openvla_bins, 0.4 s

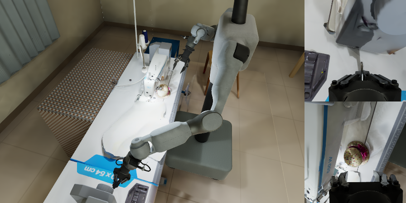R 183 -225 1421, -43 81 41, 89 31 32, 66. L -201 446 995, -50 82 28, -87 -46 -18, 5. Camera 1068, 0 -69 -73

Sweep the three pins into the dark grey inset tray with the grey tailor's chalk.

128 128 128 128 128 128 189 113 136 140 129 122 124 0
